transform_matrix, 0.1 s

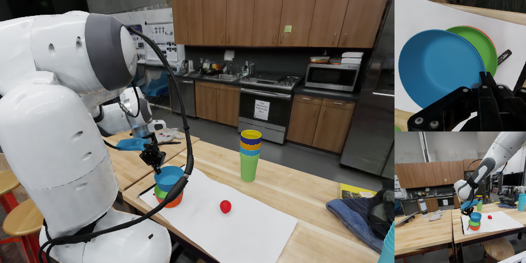R 376 218 138, 0 -24 -97, -2 97 -24, 2. Camera -135 -297 647, 77 48 -43, 51 -86 -4
matrix: -1.000 -0.016 -0.003 0.376 -0.015 0.971 -0.240 0.218 0.007 -0.240 -0.971 0.138; gripper: 0.002

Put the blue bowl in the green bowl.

matrix: -1.000 0.001 -0.003 0.378 0.002 0.966 -0.260 0.230 0.002 -0.260 -0.966 0.138; gripper: 0.000
